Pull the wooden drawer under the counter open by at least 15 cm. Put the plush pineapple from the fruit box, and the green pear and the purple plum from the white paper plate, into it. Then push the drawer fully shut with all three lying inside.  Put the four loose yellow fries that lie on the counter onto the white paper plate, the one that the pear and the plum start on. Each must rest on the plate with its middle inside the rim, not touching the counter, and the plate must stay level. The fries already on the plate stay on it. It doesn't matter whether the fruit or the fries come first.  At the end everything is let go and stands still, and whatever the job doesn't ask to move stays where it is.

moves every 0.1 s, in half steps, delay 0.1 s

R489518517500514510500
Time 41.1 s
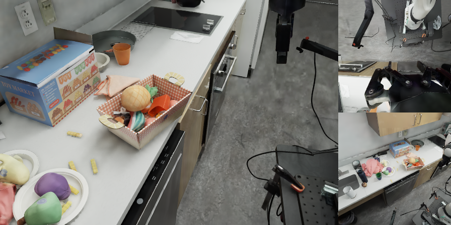C540 R566582396520598500465507407087e652512330

R479538531498528519500
R469556547498540529500
R466566555496546532500
R466568555497548533500
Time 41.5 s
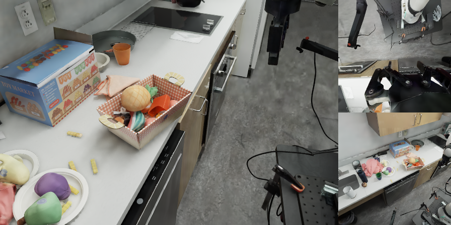C540 R563586400511599498454504411087e652512331

R464566553497550533500
R463564552497550533500
R464564553497550533500
R463564555497550533500
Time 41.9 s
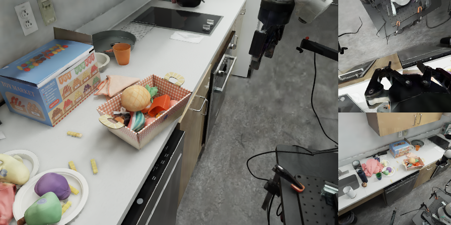C540 R558596408494600496435493424087e651512332

R465564556497550533500
R465564556497550533500
R466564557497550533500
R466564557497550533500
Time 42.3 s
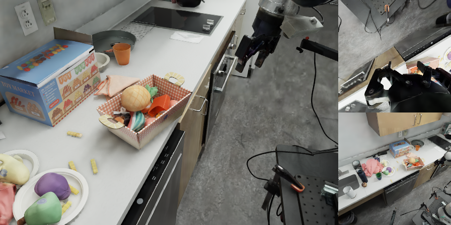C540 R552605416477597498421480442087e648511334

R468564559497550533500
R468564559499550532500
R466562557499550532500
R465562556499548532500
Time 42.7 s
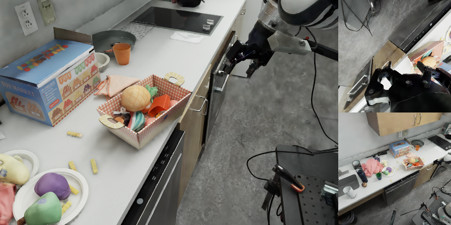C540 R547614425460592505414465462087e643510338

R464564558499548532500
R467566560500546530500
R472562559501542526500
R482548549502530517500
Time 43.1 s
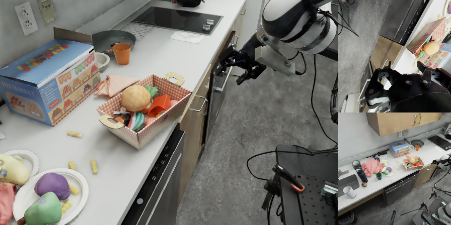C540 R541623431447583514416448486087e636510346

R485538549505526514500
R485524549506522512500
R483528552505524514500
R485522549507520510500
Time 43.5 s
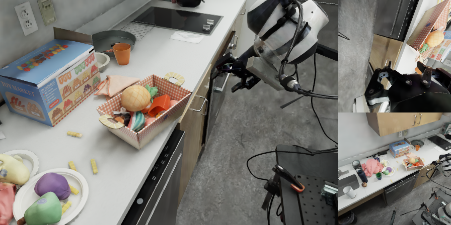C540 R539630435441578521420440499087e626510351

R480534555506526515500
R476546562504532521500
R477558570503540525500
R481566578506542525500
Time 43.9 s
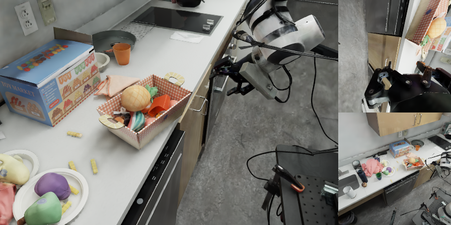C540 R537635440437572530428432512087e613512351

R487576583508536513460
R492582587510532503460
R495572576510522497460
R494576571510518490460
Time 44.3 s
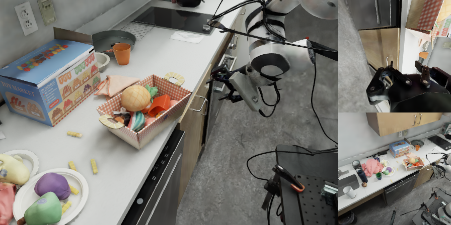C540 R535645448438566543438426525071e594518350

R496582568511514486460
R500584570511514483467
R504590571510514480476
R510594570510514480485
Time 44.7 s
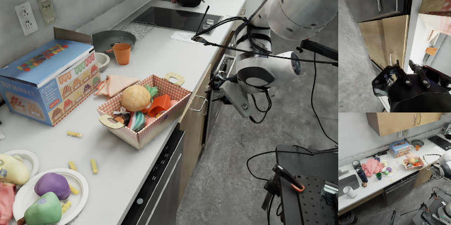C540 R536656455446568550435429526035e578528350

R512592567507514480494
R510572553506512485500
R509560547505510486500
R509548542504510488500
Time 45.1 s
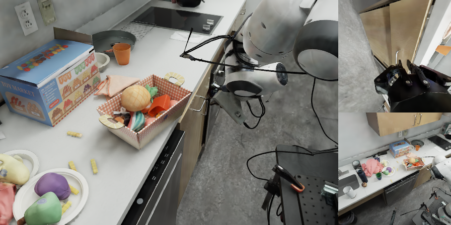C540 R537668462454570555430433526024e566540351

R508540539503512490500
R508536536503512492500e466556505
R507530530502510494500e469550501
R507528528502508494500
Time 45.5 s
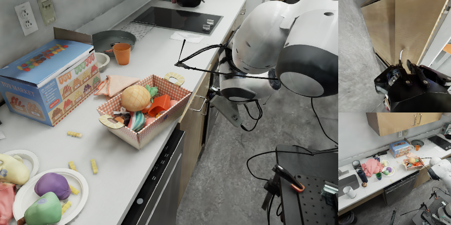C540 R538674466459571557428436527024e561547352

R506522525502508494500
R505518524504508495500
R504516521504508495500
R504514521502508497500
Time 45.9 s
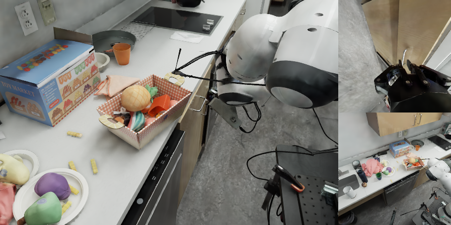C540 R539677468461572558427438528024e558553352

R504510515502506497500e485528494
R502504514501506498500e488522493
R502500511501506498500
R500496510
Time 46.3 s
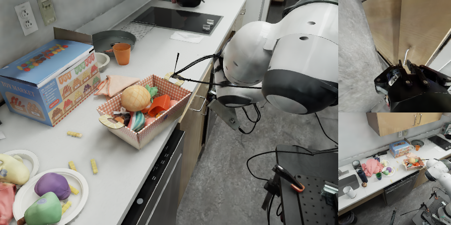C540 R540679469463572559426439529024e557555352

R498494509
R500494507
R499494504
R500498503
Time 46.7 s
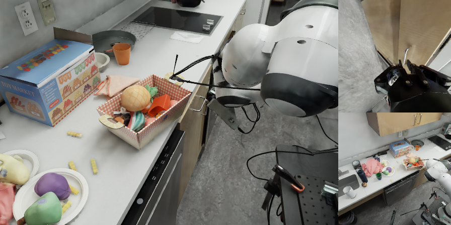C540 R540679470464572560427439529024e556556351

hold
hold
hold
hold
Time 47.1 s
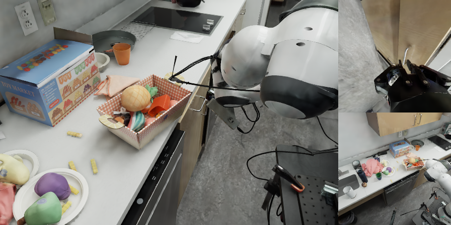C540 R540679470465572560427439530024e556557351

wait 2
R486510515
R476520525
R470526533
R472534534
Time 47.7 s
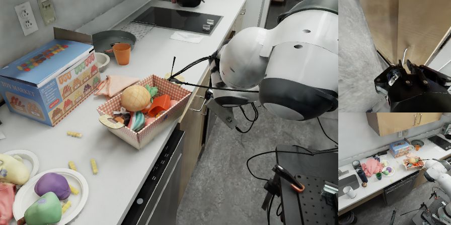C540 R538679471464571560427438529024e555558351

R482530527e488540519
R487530523e491538516
R493528520
R493526520
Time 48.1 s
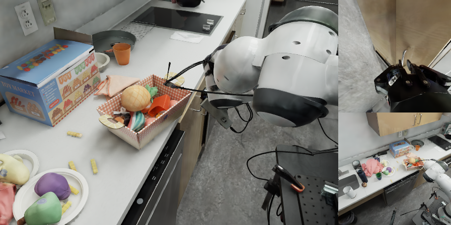C540 R535682475464571561427438530024e553564352

R494524518
R495520516
R496520515
R496520515
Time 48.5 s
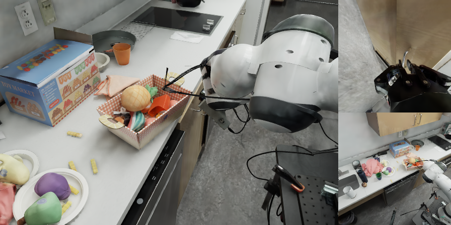C540 R533685477465571561427438529024e552567353

R496518512e497520510
R498516509497498500475e498516509
R498514506497498500475
R499510504497498500477
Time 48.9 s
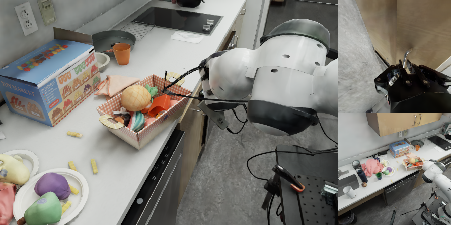C540 R533686478465571561427438530018e552570354

R499506504497498500486
R500506503497498500491
R500506503497498500491
R500506503497498500491
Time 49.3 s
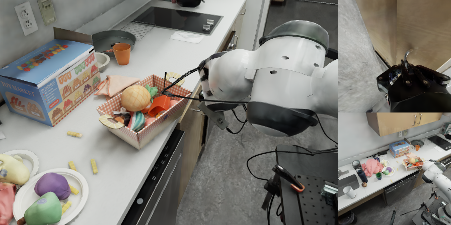C540 R533686478465571561427438530008e552570354

R500506503
R500506503
R500506503
R500506503
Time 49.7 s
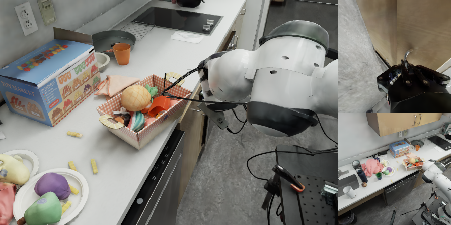C540 R533686478465571561427439530008e552570354

R500506503
R500506503
R500506503
R500506503
R500506503
R500506503
R500506503
R500506503
R500506503
R500506503
R500506503
R500506503
R500506503
R529506492497498498491
R556506480496498495491
R571506473496498495491
R599506462494500491491
R622506452495500486491
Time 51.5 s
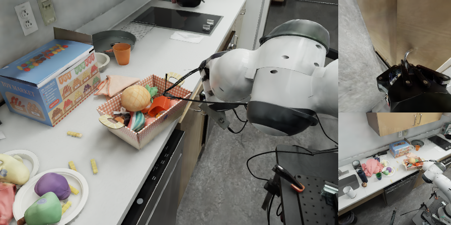C540 R534687478464572560427439530008e552569353

R625506452495500486491e504468478
R636504447496502485491
R640504445496500482491
R629504450498500483491
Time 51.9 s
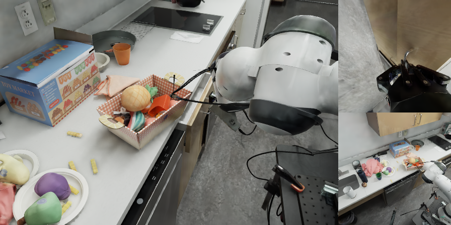C540 R545687473466574558425441531008e552567351

R632504449495500484491
R633504448495500484491
R622504452496500485491
R626504450496500485491
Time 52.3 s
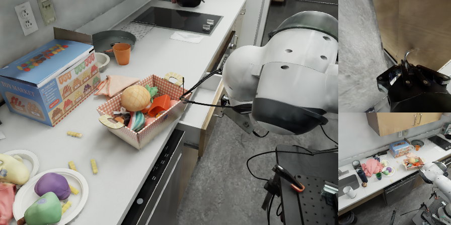C540 R557687468470576557423445532008e552564349

R630502448496500485491
R622502452496498485491
R619502452496498485491
R609502455498498486491e504488495
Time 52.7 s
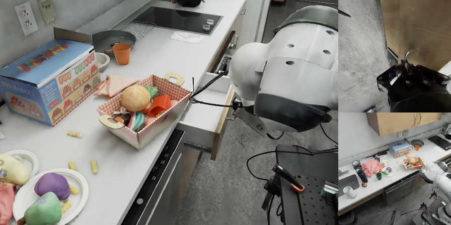C540 R569687464472578556421448533008e553562348

R599502459498500486491e502492494
R588502464500500487491
R577502468498498489491
R565502474500498490491
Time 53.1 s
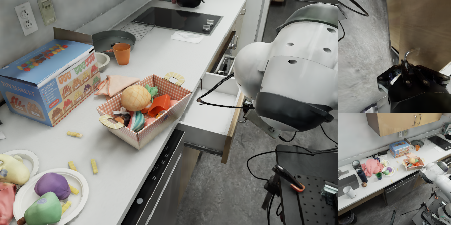C540 R578687460475580555420451534008e553561347

R554502478499498492491
R550502480500498493491
R536502485500498493515
R528502489500498493515
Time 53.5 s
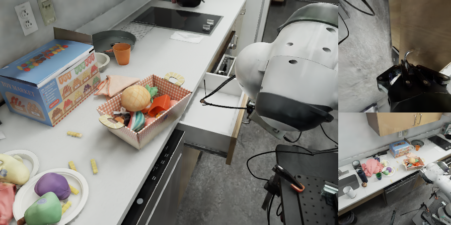C540 R582687459476580555419452534008e553561347

R522502491500498493515
R509500494502498494508
R502498497
R501496496
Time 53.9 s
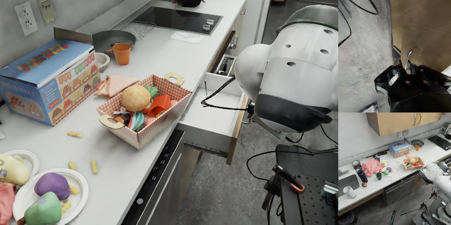C540 R584687458477581555418454535023e553562347

R501496496
R502496494
R502496494
R504496495
R502496494
R499498494
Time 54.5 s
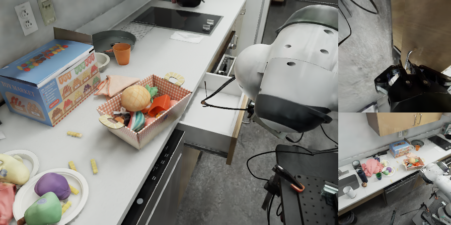C540 R584687459478581555418454534023e553562347

R499498494
R499498494
R499498494
R499498494
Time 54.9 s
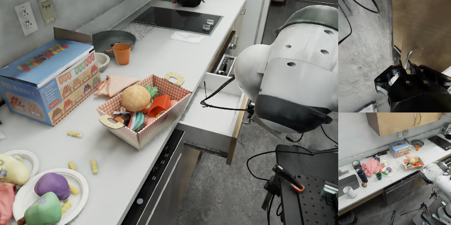C540 R584687458479581555417455533023e553562347

R499498494
R501498496
R500498497
hold
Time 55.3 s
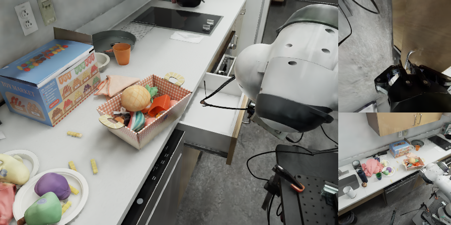C540 R584687458479581555417455533023e553561347

hold
hold
hold
hold
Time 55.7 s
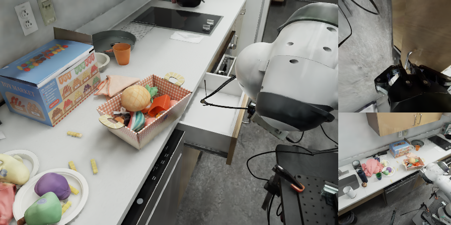C540 R584687458478581555417455534023e554560347

hold
R501466476497498498500
R502432451495498496500
R488408423489496492500
R468394403483496489500
R445392393479496491500
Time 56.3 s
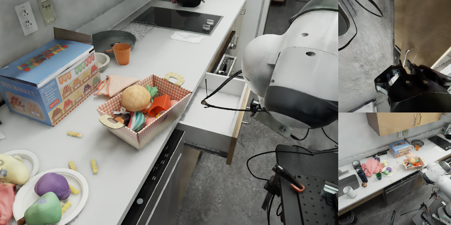C540 R585680453482582554415460533023e557552342

R433392394478498493500
R419394411478500499540
R409396428479502504540
R407406454482506511540
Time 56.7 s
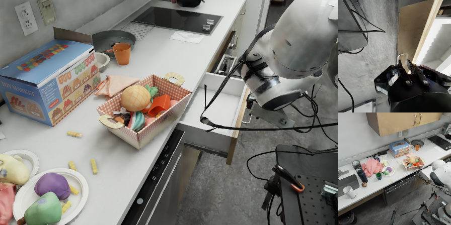C540 R576665438488588545411471534029e572532333

R418426475488506516540
R424436488488508519540
R437448490491508516536
R422440486490510513528
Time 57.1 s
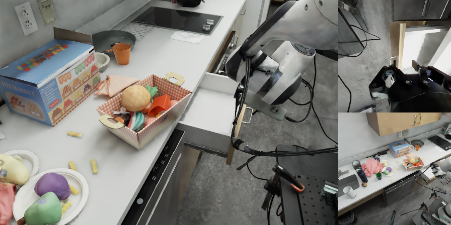C540 R565654435485590540412469536064e591518338

R401430478490512513519
R384424474490512510511
R381412482494512505500
R382398496499512502500
